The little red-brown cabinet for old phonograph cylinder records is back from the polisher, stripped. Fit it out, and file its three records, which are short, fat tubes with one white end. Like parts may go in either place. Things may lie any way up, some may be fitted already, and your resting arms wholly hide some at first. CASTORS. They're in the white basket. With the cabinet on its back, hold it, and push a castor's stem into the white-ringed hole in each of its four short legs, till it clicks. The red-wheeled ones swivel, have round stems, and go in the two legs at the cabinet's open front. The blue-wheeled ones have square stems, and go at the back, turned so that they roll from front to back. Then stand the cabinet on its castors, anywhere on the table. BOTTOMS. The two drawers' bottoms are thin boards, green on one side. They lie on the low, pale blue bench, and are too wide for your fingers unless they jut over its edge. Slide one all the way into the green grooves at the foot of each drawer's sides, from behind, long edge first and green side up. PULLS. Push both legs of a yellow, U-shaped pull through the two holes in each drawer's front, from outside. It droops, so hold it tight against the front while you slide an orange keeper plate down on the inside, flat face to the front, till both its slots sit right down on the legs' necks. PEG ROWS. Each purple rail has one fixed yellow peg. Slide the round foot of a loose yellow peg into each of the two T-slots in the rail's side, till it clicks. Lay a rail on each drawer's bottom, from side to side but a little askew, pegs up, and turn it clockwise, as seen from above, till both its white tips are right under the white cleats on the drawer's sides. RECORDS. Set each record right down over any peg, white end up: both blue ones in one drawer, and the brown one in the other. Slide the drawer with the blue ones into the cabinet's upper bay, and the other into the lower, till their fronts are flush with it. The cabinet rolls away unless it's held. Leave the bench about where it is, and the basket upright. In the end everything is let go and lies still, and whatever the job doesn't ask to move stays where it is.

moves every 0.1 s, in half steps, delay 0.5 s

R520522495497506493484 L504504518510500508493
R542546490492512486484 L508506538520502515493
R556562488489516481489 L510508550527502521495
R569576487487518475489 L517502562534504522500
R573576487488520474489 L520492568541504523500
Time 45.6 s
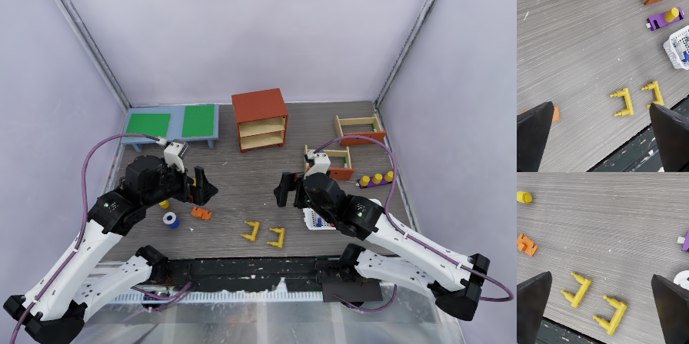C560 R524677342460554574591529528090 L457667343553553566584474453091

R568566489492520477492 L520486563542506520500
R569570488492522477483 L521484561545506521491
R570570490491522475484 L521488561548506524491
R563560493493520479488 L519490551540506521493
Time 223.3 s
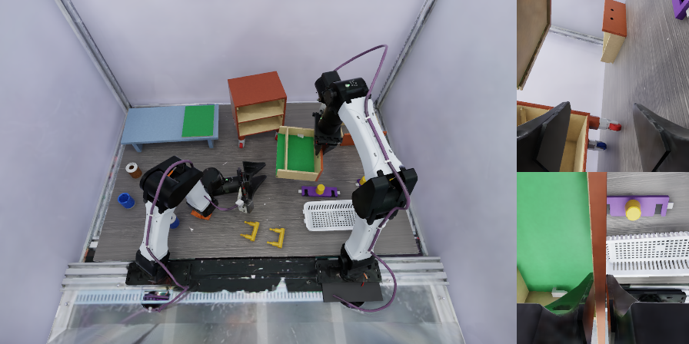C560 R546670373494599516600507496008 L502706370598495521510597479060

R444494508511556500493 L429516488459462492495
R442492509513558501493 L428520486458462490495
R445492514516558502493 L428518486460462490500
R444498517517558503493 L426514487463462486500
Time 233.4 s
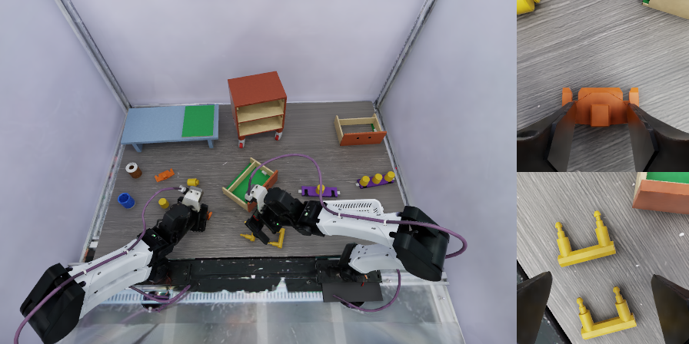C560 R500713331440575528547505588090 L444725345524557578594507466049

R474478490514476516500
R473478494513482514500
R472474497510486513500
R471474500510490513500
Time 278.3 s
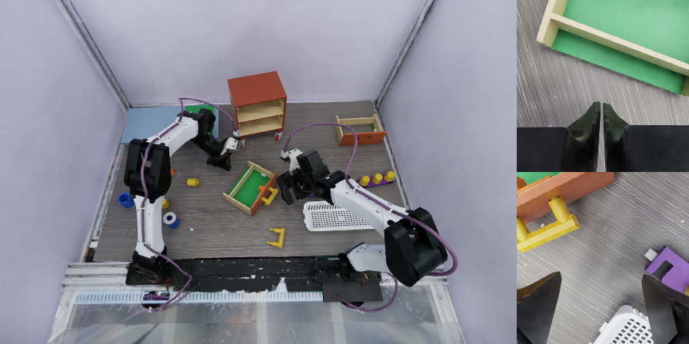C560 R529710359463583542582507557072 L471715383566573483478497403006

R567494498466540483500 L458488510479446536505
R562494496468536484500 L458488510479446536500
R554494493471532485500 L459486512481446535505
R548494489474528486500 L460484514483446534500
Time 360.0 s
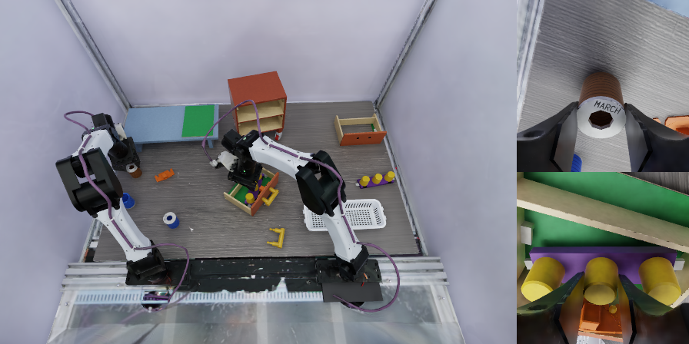C560 R490717369488599502526501597029 L372721390484595528593505536043

hold
hold
R497502499500500504490
R495502498498502510490
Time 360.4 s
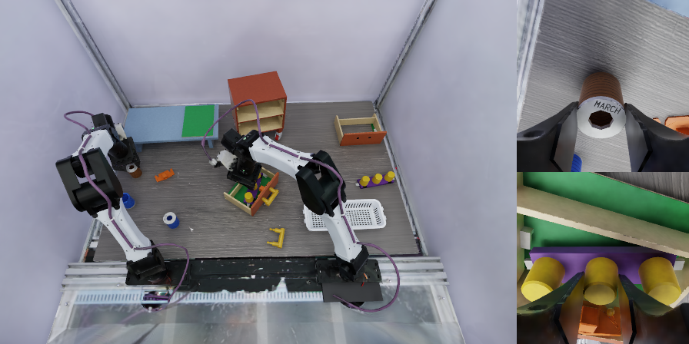C560 R489717370486599503526500597029 L372721390484595528593505536043

R498504496497504512490
R504502494497504512490
R500500496496504511490
R497500497495502509490
R492500497497500508490
R494502496496500506490
R494502496496500506490
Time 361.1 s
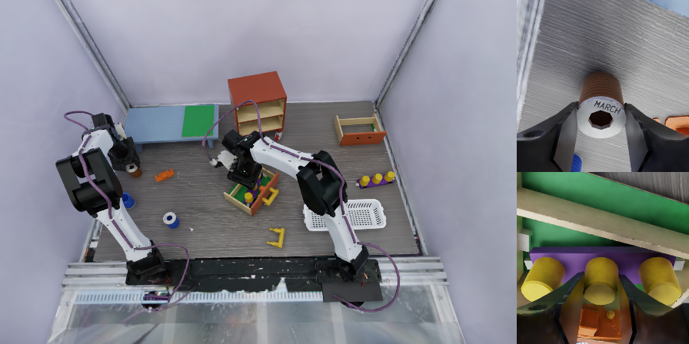C560 R490717370485599504527500596029 L372721390484595528593505536043

R495500494495500504490
R496502495
R498502495
R498502495
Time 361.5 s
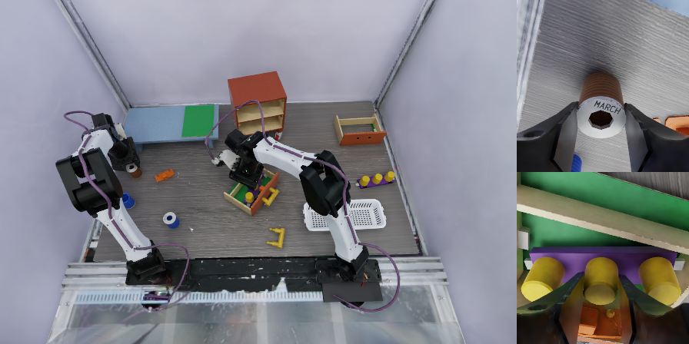C560 R490717370482598505528501596029 L372721390484595528593505536043

R500502496
hold
hold
hold
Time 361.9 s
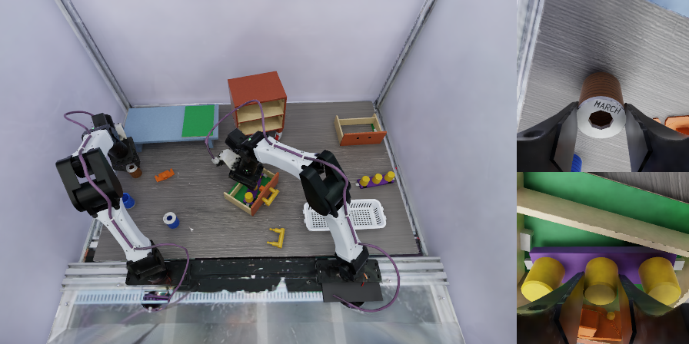C560 R490717370481598504528502596029 L372721390484595528593505536043

hold
R499500503
R500502504
R500504504
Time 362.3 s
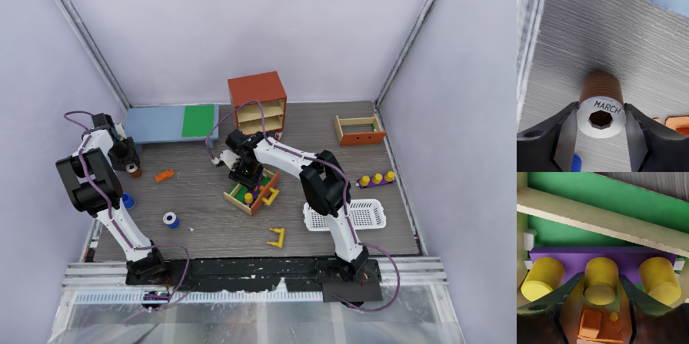C560 R490717369480598502528503596029 L372721390484595528593505536043

R498506505503500501490
R498510505
R498516505
R502516504
R503516501500500500490
R504514500
R503510501
R502506504
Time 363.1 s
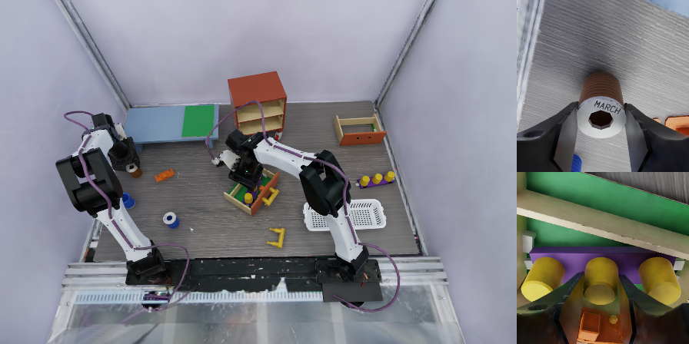C560 R489718369480598503528503596029 L372721390484595528593505536043

R502504504
R502506504
R501506502
R501504502
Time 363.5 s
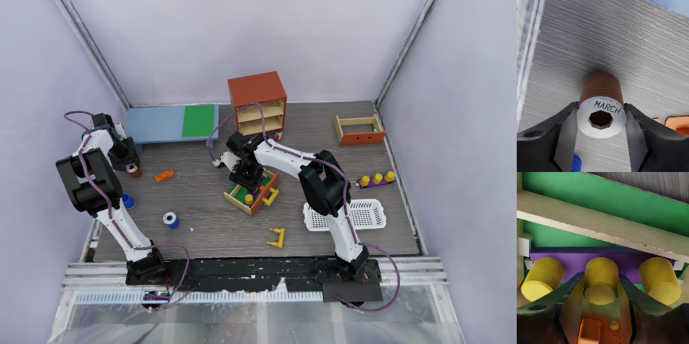C560 R490720369480598503528503596029 L372721390484595528593505536043

R500504500
R500504500
R500504500
R500504500
R500504500
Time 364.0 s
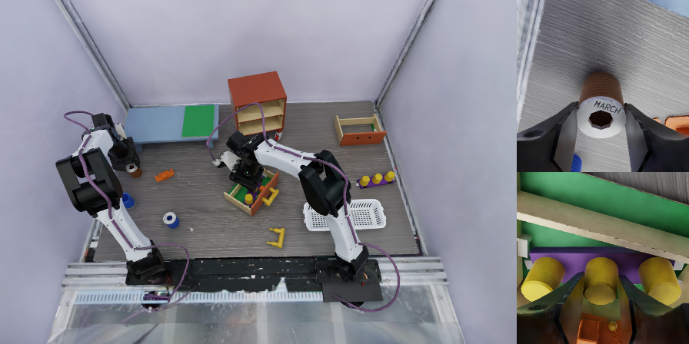C560 R490720370479598503528503596029 L372721390484595528593505536043

R500504500
R500504500
R502504499
R502504499
R502504499
R500504500499508498490
R501504502499516498490
R499504503500524500490
R502502504500528500490
R503504503499530498490
R506504499499528498490
R508504499497528497490
R511504495497530497490
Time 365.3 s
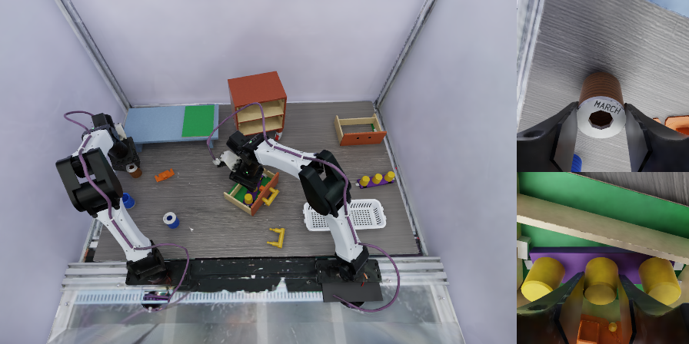C560 R490720370479598504531503595029 L372721390484595528593505536043

R513504494496530495490
R515504493496530495490
R515504493496532495490
R515504493497532497490
